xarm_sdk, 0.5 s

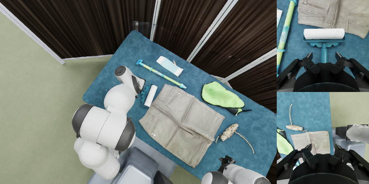R 327 -249 300, -1 1 -100, -100 3 1, 85. L 439 336 43, 10 -33 -94, -95 -30 0, 85. Camera 224 173 1219, 17 13 -98, 63 -78 0
right.set_servo_cartesian([326.9, -249.0, 300.0, 179.2, 0.7, -91.7])
right.set_gripper_position(850)
left.set_servo_cartesian([439.0, 336.4, 43.2, -180.0, -20.0, -72.3])
left.set_gripper_position(849)

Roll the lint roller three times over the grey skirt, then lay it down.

left.set_servo_cartesian([442.6, 333.4, 29.0, -179.9, -20.1, -72.3])
left.set_gripper_position(450)
